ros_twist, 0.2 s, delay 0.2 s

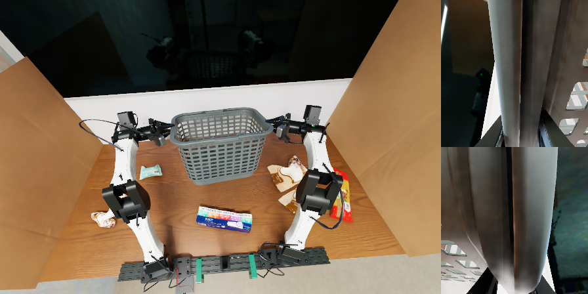R 482 -244 367, 42 90 -8, 28 -5 96, 21. L 499 188 372, 32 -94 -10, -28 1 -96, 21. Camera -63 2 894, 63 -3 -77, -9 -100 -3

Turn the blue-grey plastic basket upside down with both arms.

right_twist: {linear: {x: -0.008, y: 0.034, z: -0.053}, angular: {x: 0.18, y: 0.71, z: -0.01}}
right_gripper: {position: 0.000}
left_twist: {linear: {x: 0.004, y: 0.031, z: -0.079}, angular: {x: -0.18, y: 0.60, z: 0.05}}
left_gripper: {position: 0.000}
